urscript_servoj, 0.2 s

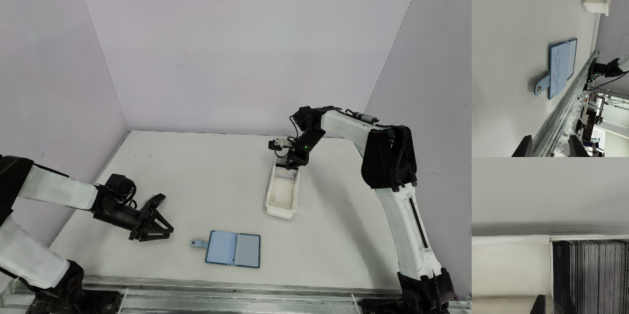R joints 20 139 125 -65 -16 -53, 470 -179 74, 8 32 -94, 97 -26 -1, 11. L joints -11 86 26 -16 61 -17, 181 215 65, -6 -88 -47, -3 -47 88, 30. Camera -183 19 664, 76 0 -65, 2 -100 2
servoj([0.3513, 2.4263, 2.1779, -1.1343, -0.2788, -0.9318]) # right
rq_move(224) # right
servoj([-0.1854, 1.5024, 0.4559, -0.2754, 1.0695, -0.2937]) # left
rq_move(173) # left

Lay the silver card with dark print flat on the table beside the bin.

servoj([0.3529, 2.4284, 2.1423, -1.0938, -0.2763, -0.9311]) # right
rq_move(222) # right
